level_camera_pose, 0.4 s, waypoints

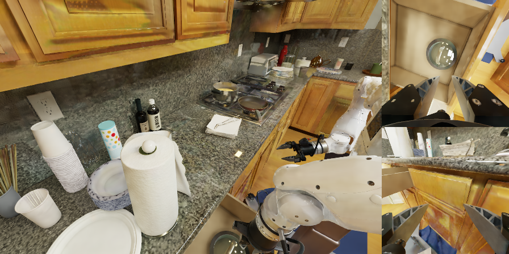R 534 672 701, -94 33 9, 9 -1 100, 78. L 180 594 196, -14 99 0, 92 13 -37, 27. Camera 580, 0 57 82, 100 0 0
R634668425406533509509499600078 L545648299486599500592513463027

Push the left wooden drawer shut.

L552647288487594530599515496015
